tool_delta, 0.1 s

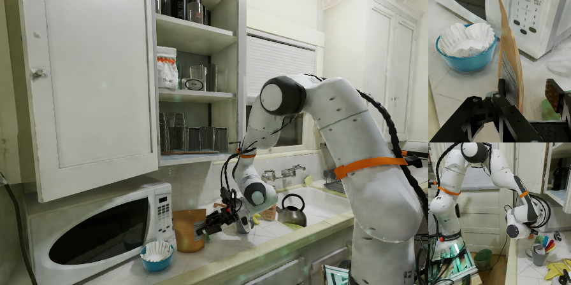R -63 436 823, -90 43 -3, -4 0 100, 51. Camera 519, 0 9 100, 100 0 0

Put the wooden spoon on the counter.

R507499433500499500499
